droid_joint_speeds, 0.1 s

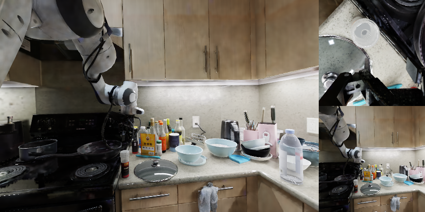R joints 2 18 12 -108 6 131 24, 624 173 183, 4 16 -99, 23 96 16, 59. Camera 2 -290 396, 93 37 -1, 37 -93 -3

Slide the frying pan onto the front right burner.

[0.07, -0.05, 0.04, -0.09, 0.06, 0.08, 0.14, 0.33]
